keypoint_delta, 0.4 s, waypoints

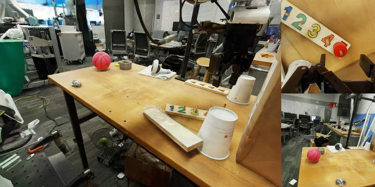R 273 159 409, 1 100 1, 95 -1 30, 58. Camera 291, 2 45 89, 100 -4 0

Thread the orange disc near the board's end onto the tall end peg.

R495497498502499498495502493
